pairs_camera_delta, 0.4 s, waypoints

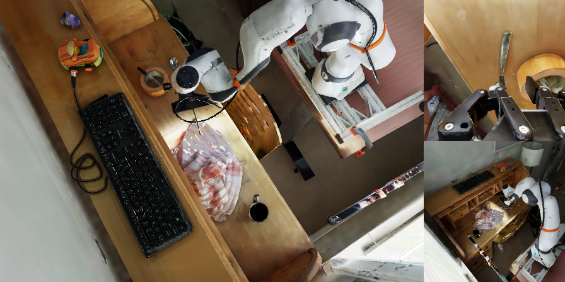R -130 -224 1353, -17 -10 98, -96 24 -14, 36. Camera 1335, 1 -29 -96

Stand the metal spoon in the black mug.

position x=+20 y=+4 z=-3 rotation rx=+0.0 ry=-0.9 rz=+0.7 grip=-1
